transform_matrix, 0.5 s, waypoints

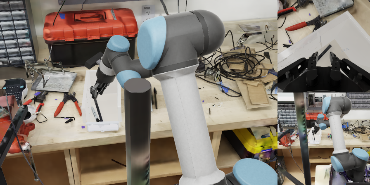R 642 365 63, 27 30 -91, 75 -66 0, 34. Camera -527 391 899, 80 -14 -58, -17 -99 0
matrix: 0.605 0.749 0.271 0.642 0.685 -0.662 0.304 0.365 0.407 0.002 -0.913 0.063; gripper: 0.034

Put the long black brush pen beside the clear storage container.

matrix: 0.700 0.610 0.372 0.639 0.540 -0.793 0.283 0.366 0.467 0.003 -0.884 0.027
